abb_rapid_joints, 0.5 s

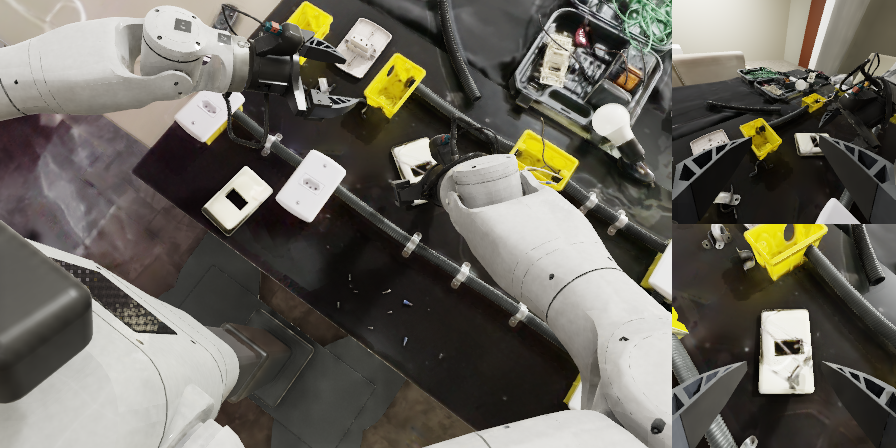R joints -3 -48 -40 -90 86 23 1, 453 -126 36, 27 35 -90, 78 -62 0, 89. L joints 75 -38 -50 -110 -55 22 -3, 466 68 168, 62 -65 -45, -66 -73 14, 90. Camera 134 -152 826, 20 14 -97, 58 -81 0
T_ROB_R: MoveAbsJ [-2.6,-48.4,-40.4,-89.6,85.9,22.6,1.3], vmax, fine, tool0;
T_ROB_R: g_MoveTo 89.2;
T_ROB_L: MoveAbsJ [75.2,-37.7,-50.2,-110.3,-55.5,22.5,-2.9], vmax, fine, tool0;
T_ROB_L: g_MoveTo 89.8;

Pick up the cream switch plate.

T_ROB_R: MoveAbsJ [-3.9,-48.4,-41.1,-88.1,84.4,21.0,2.5], vmax, fine, tool0;
T_ROB_R: g_MoveTo 89.1;
